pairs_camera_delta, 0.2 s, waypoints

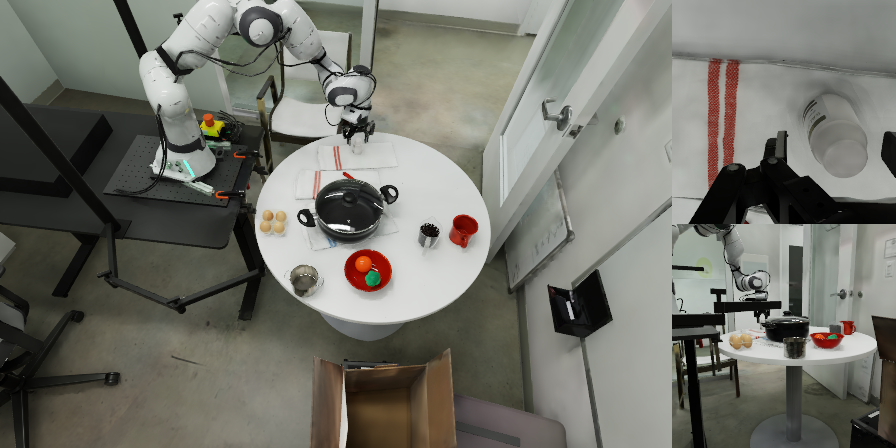R 91 -346 1602, -1 57 82, 98 -16 13, 65. Camera 1171, 1 -57 -82

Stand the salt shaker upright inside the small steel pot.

position x=+1 y=+0 z=-1 rotation rx=+0.0 ry=-0.3 rz=-0.4 grip=-1
